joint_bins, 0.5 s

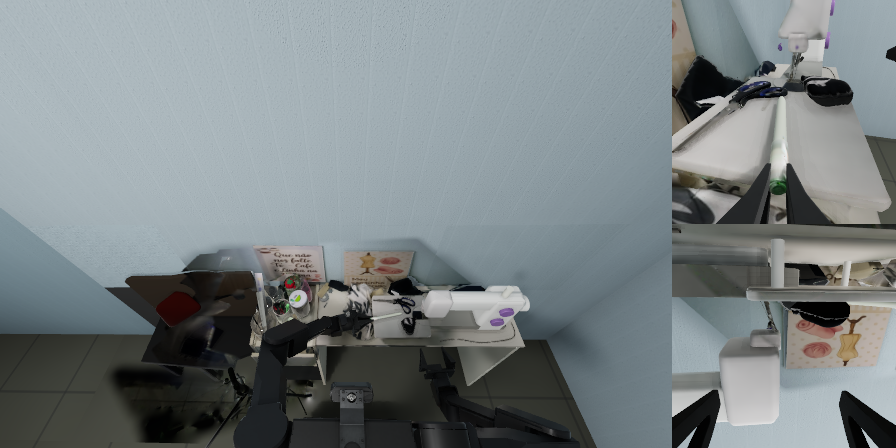R joints -7 64 68 -112 109 42 44, 335 -322 116, 99 9 -10, -9 100 0, 82. L joints 53 -11 -99 47 51 -25 36, 481 -93 72, 22 -97 -6, -97 -23 0, 10. Camera -42 7 1292, 67 4 -74, 2 -100 -3

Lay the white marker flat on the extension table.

128 128 128 128 128 128 128 213 128 128 128 128 128 128 128 14
